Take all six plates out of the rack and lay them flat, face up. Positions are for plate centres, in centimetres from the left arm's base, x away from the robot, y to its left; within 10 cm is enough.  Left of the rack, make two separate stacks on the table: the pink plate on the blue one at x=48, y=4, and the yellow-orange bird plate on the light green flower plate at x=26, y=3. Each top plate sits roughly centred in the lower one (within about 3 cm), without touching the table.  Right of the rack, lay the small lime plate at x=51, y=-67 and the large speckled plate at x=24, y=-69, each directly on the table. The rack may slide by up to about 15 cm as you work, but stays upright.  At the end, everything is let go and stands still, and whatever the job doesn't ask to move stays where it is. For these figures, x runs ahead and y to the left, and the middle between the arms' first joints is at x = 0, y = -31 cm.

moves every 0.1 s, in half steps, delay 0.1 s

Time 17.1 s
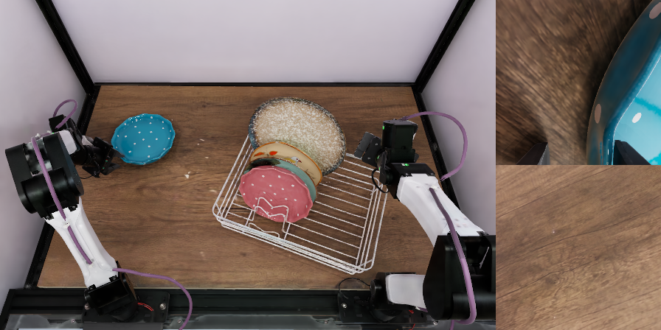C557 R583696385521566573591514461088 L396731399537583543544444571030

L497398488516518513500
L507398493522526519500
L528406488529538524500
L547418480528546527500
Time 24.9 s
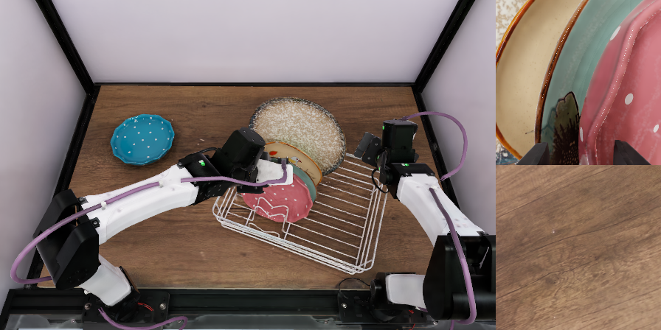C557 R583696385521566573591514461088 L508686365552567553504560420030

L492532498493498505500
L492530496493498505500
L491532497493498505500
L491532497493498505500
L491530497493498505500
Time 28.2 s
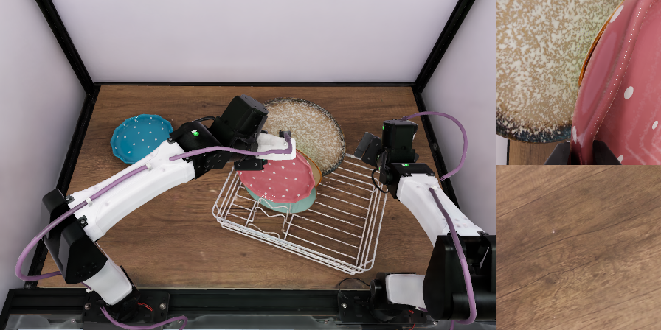C557 R583696385521566573591514461088 L505666368547570555506559420009

L440408514485462450492
L427410513486458447492
L424402513491456441492
L422402510496456437492
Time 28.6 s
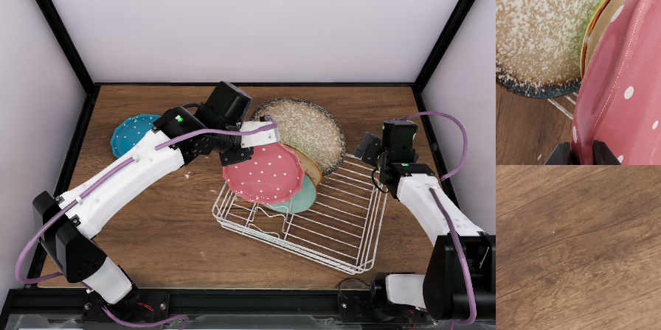C557 R583696385521566573591514461088 L494666370540576551525544414009

L425418510496458437492
L427432513496460440492
L460434515502472450492
L465438519503472452492
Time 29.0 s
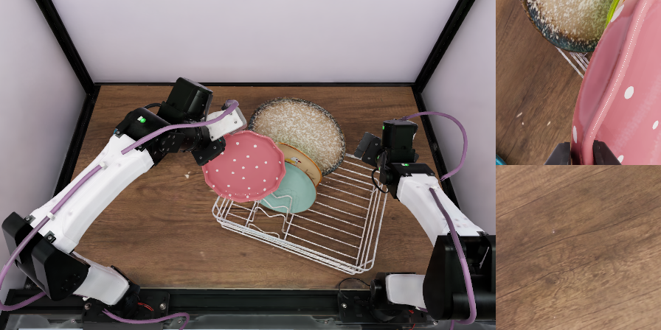C557 R583696385521566573591514461088 L478666371539576552552528419009

L464440522505472451492
L475436520509478453492
L463438528511474452492
L462440533512472451492
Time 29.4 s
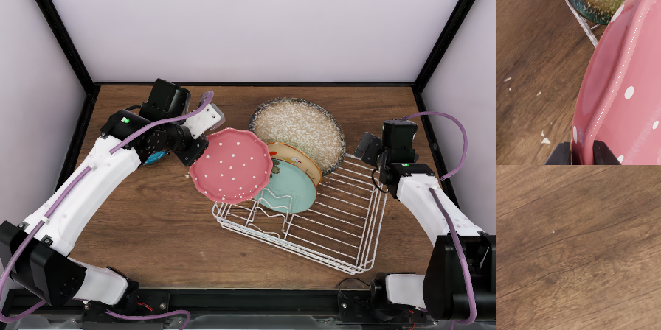C557 R583696385521566573591514461088 L468670372536579550566515427009

L479438529515478454492
L472444536515474454492
L472446544516474455492
L481444540518480456492
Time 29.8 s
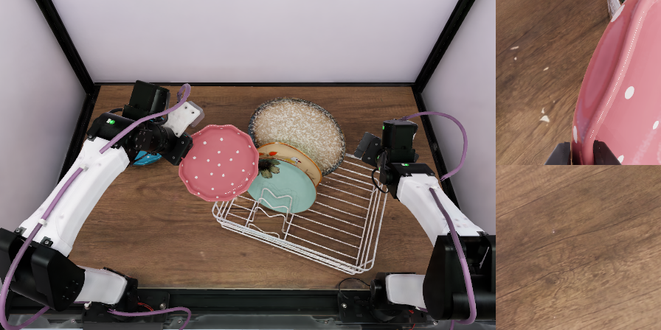C557 R583696385521566573591514461088 L459674373535580549579503438009

L470448545517476457492
L471452549517474457492
L480448545521480459492
L472456551519476460492
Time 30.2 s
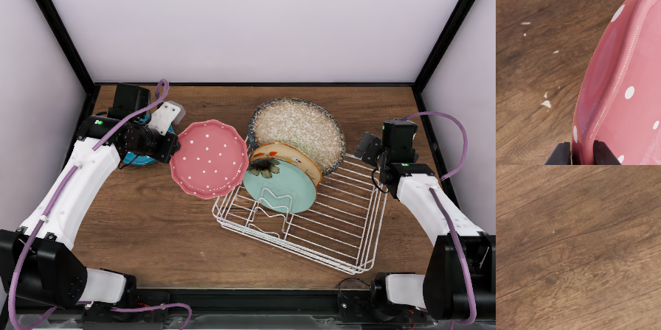C557 R583696385521566573591514461088 L450679375534581548588491453009

L471464554517474462492
L483458553518480463492
L475468558516478463492
L471478564513476462492
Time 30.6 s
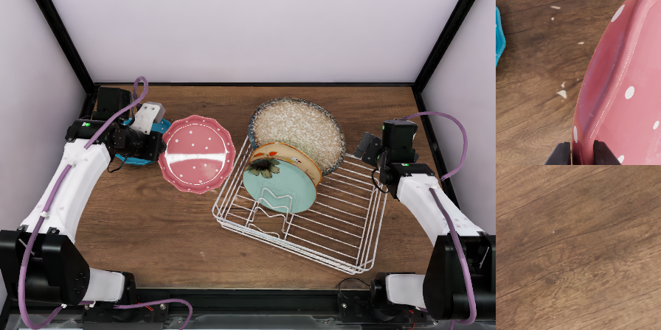C557 R583696385521566573591514461088 L441682377532581549593482469009

L480476560514480464492
L471484561512478465492
L470484562512476465492
L477476559516482467492
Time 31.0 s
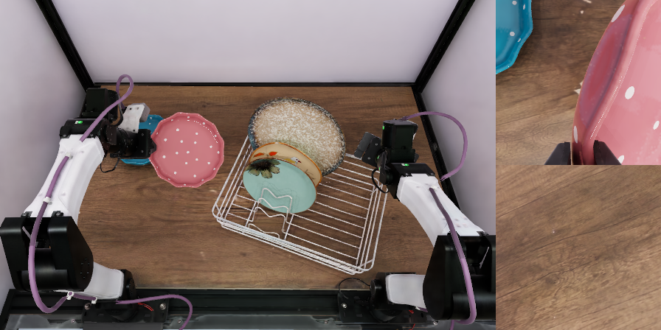C557 R583696385521566573591514461088 L433688381531582548595472486009

L468484563514478467492
L466488564512476465492
L477480562516480467492
L469484565515476468492
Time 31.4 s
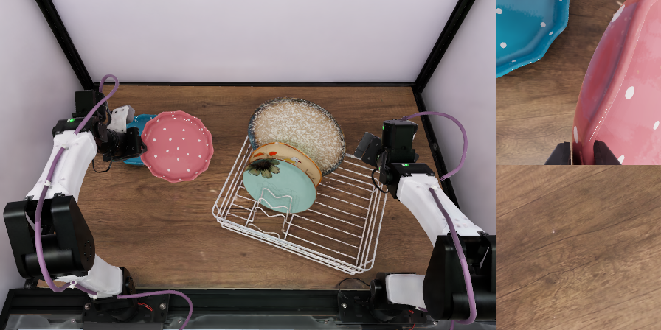C557 R583696385521566573591514461088 L425695384530584546593464504009

L466484567515476468492
L473476564517480469492
L464480568515476468492
L460478573517474469492
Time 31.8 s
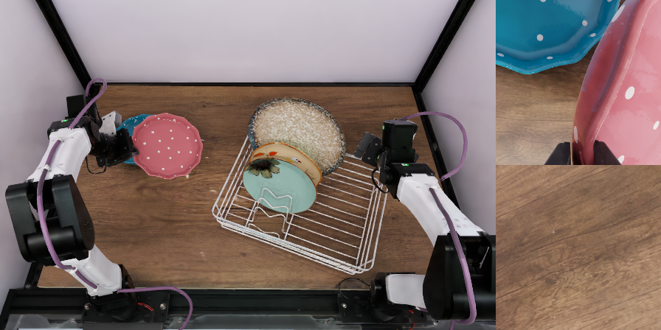C557 R583696385521566573591514461088 L417703386529586542588459523009

L471464575521480471492
L463466581521476471492
L459468586521474471492
L469460582525480473492
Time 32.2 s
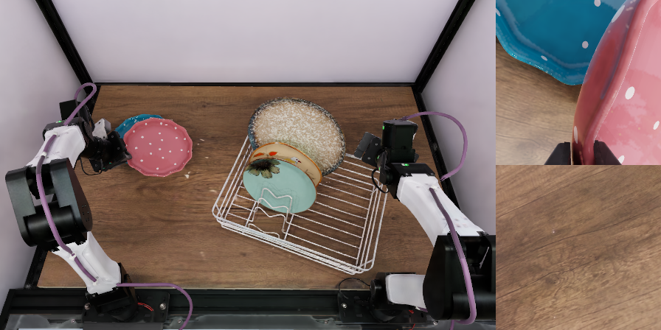C557 R583696385521566573591514461088 L410710388530587538580455541009

L463472581522476473492
L460480580519474470492
L472470577521480474492
L471478578521478474492
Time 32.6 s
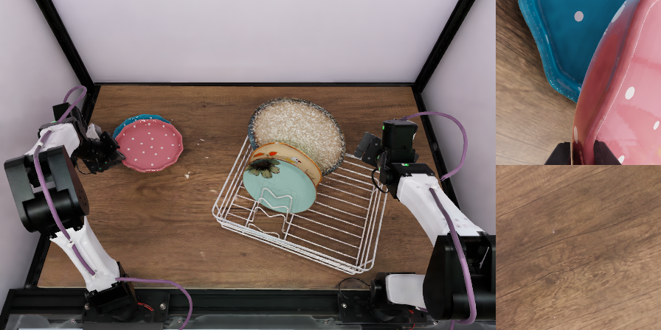C557 R583696385521566573591514461088 L403717391530588536568453556009

L476478572522478475492
L474486568519478478492
L475492563519480482492
L476492557519484489492
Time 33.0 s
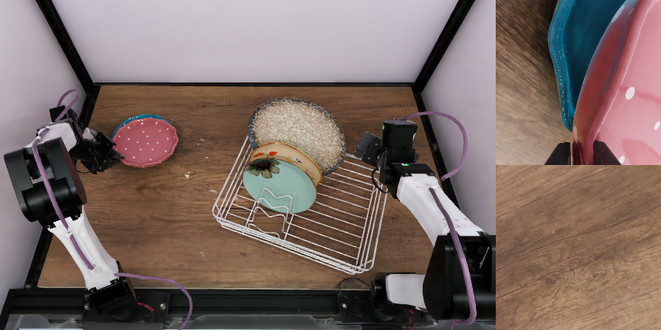C557 R583696385521566573591514461088 L401722395535586537556449565009

L481492550518490495492
L483492546518492498492
L484490540519496499492
L484492537518498502492
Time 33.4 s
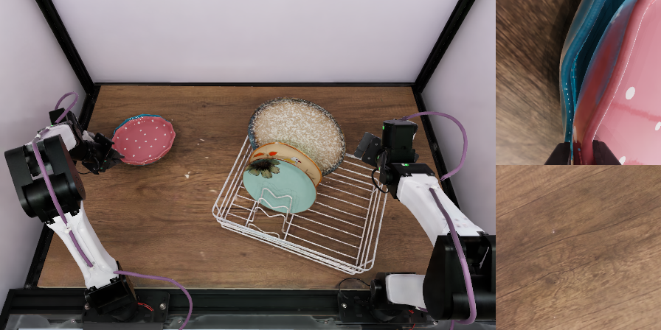C557 R583696385521566573591514461088 L400725397537584539548446569009

L485494535518500505492
L486500533518500505492
L489504530517502503492
L491502526514502503492
